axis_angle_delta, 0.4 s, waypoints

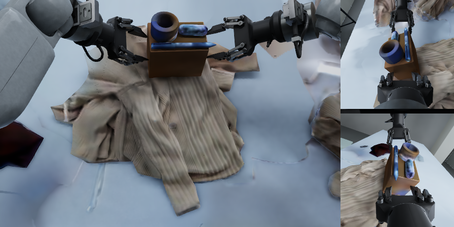R 624 207 194, 10 87 -48, 94 7 33, 59. L 602 361 222, 32 -48 -82, -94 -7 -32, 59. Camera 150 208 855, 40 12 -91, 5 -99 -11

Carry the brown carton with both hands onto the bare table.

right position: -0.2 0.8 1.4; rotation: -0.28 -0.73 0.63 0.8; gripper: 5.8
left position: 0.0 -0.8 0.4; rotation: -0.20 -0.98 -0.08 0.6; gripper: 5.8
